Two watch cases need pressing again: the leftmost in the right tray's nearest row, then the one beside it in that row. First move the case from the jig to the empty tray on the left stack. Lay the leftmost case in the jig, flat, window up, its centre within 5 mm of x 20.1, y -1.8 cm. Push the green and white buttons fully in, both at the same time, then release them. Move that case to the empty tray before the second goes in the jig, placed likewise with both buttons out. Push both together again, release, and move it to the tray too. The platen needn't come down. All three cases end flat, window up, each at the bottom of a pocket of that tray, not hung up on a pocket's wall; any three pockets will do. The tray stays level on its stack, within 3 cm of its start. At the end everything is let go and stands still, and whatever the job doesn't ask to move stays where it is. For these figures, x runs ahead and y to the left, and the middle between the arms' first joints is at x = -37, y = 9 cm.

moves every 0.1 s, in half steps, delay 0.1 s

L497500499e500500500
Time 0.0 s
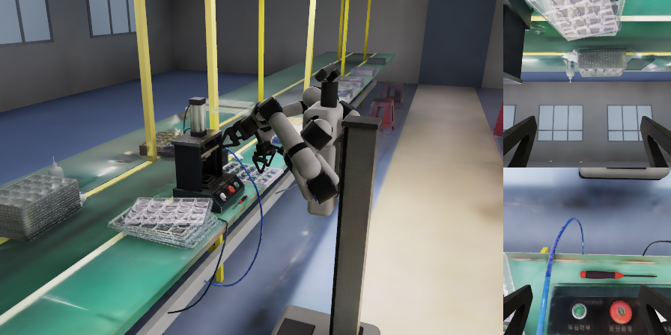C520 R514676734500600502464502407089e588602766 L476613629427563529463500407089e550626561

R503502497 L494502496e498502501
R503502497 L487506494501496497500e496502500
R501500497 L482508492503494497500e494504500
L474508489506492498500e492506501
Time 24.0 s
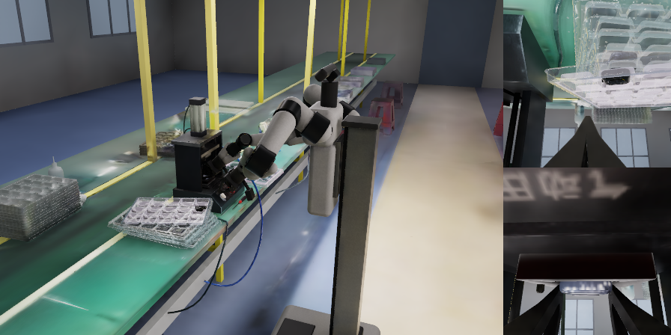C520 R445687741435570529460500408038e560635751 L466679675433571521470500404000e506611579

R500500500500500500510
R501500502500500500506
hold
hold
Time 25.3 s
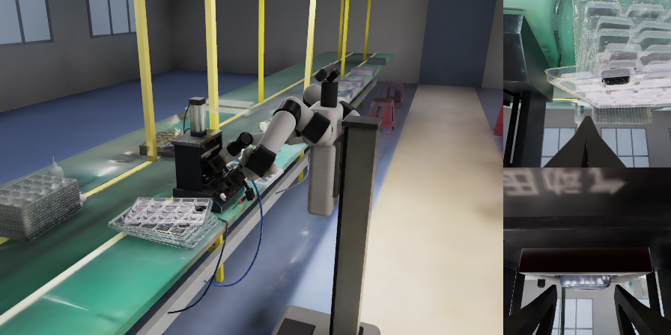C520 R445686740434570529460500408048e561634752 L466679675433571521470500404000e506611579

R514486492
R531474485
R550474480
R566486477 Le492482507
R574498481498500496495 L508504519500502500500e486492519
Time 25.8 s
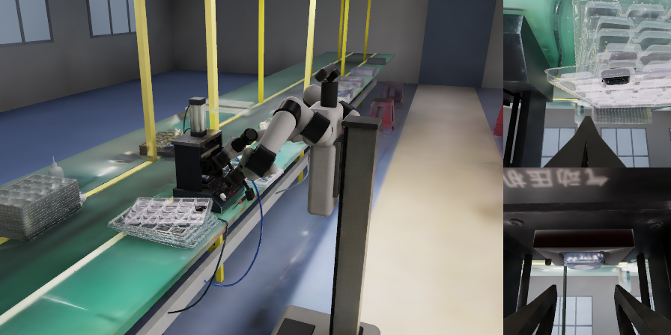C520 R453679737433569529460500408048e567632756 L467680674433571521470500404000e505611580

R572504486498498496495 L509504537500504500500
R571508504498500496490 L524510570501508497500
R573514509498500496490 L535520587498510496500
R589524522498500496490 L538522595498512496500
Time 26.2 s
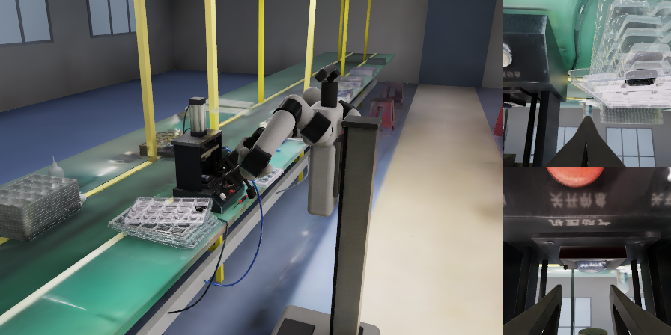C520 R465679736434570528461500408037e577627760 L468680684433571524466501406000e502614585

R599526531498498496490 L538524588498512496500
R592532536500498496490e560422521 L529528572497510497500e483538563
R573528537501500497490e540426514 L522532565497508497500e487534559
R550530532500498500490 L516536556497508497500
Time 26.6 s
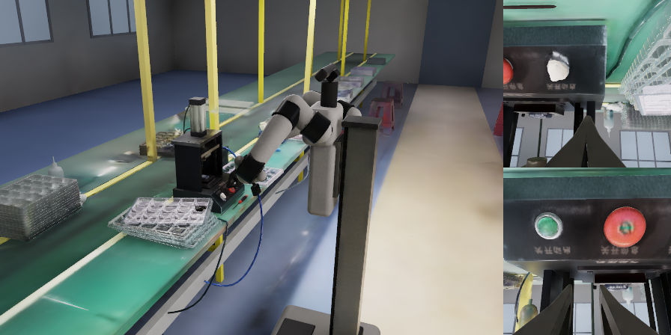C520 R483685740436572526462499408021e589617764 L474685701437572529459502409000e498624598

R526528533501498502491 L509538555498508496500
R508544531500500500493 L500540543499506498500
R499556530499500498495 L489538537
R479544522500498500495 L482534525
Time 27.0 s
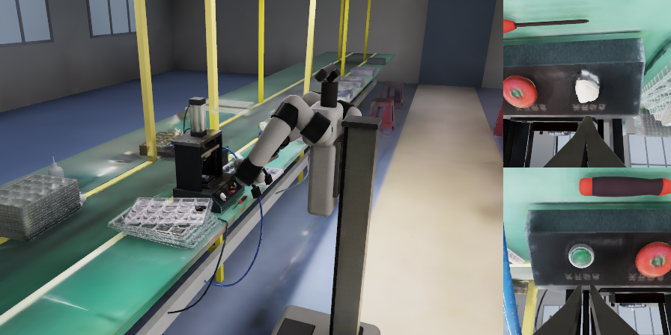C520 R488694749436573526462500407002e591614764 L474693711438573531456500410000e497630607

R471534508e477534492 L479532517
R474518500e481520495 L486522508
R482504499 L493514505
R483494500 L500508504
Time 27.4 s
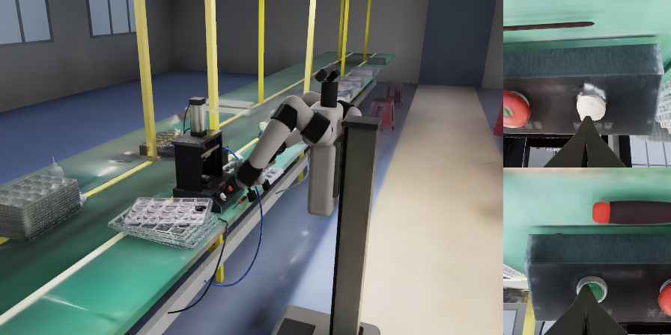C520 R485700750437574525463500407000e589619763 L470697713439573531456500410000e497633611

R487498501 L497506503
R490500502 L498508501
R489498500 L498508501
R489498500 L500508500
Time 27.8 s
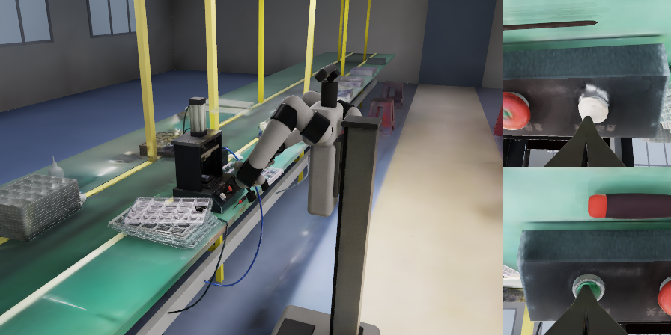C520 R484700750437573525463500407000e588619763 L469698714439573531456500410000e497633611

R490498502 L498506501
R490498502 L496506502
R490498502 L498506501
R490498502 L498508501
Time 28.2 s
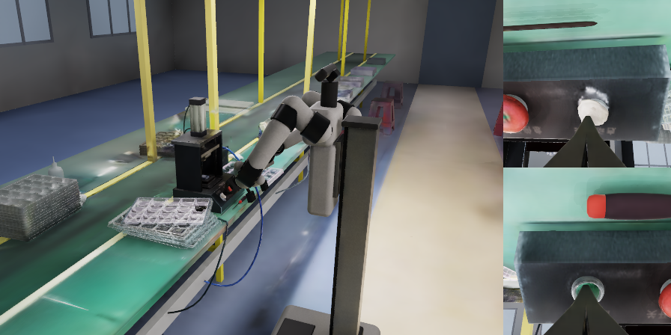C520 R484701750437573525463500407000e588620763 L469698714439573531456500410000e498633611

R488500503 L498508501
R488500503 L498508501
R486502503 L498508501
R486500503 L498508501
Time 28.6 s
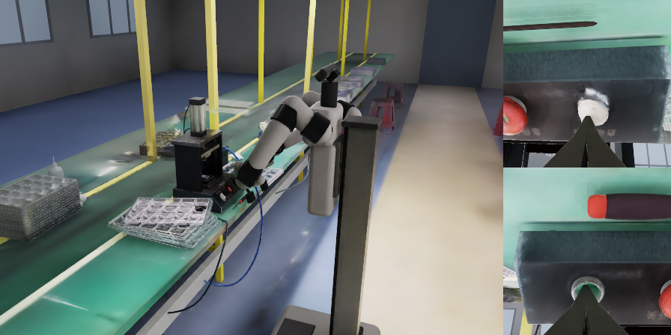C520 R484701750437574525463500407000e588620763 L469699714438573531456500410000e498633612

R486500503 L498506501
R486502503 L498506501
R488502503 L498508501
R486500503 L498508501
R486500503 L498508501
R486500503 L498508501
R488502503 L498508501
R488502503 L498506501
R487502505 L498506501
R486500503 L498508501
R486500503 L498508501
R486502503 L498506501
R501486497 L513494495
R517472493 L526478489
R548454491498502501500 L530460488499500498540
